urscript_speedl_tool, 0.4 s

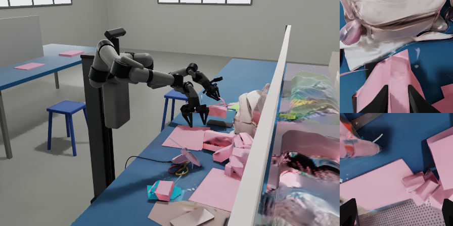R 139 629 1566, 18 92 -34, 86 3 52, 78. L 302 641 2021, 60 69 -41, -57 1 -82, 18. Camera 821, 0 34 94, 100 0 0

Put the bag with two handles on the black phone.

speedl(in_tool([0.111, 0.239, -0.004, -0.18, -0.10, -0.62]), a=5) # right
rq_move(35) # right
speedl(in_tool([-0.054, -0.187, -0.012, 0.06, -0.01, -0.08]), a=5) # left
rq_move(217) # left
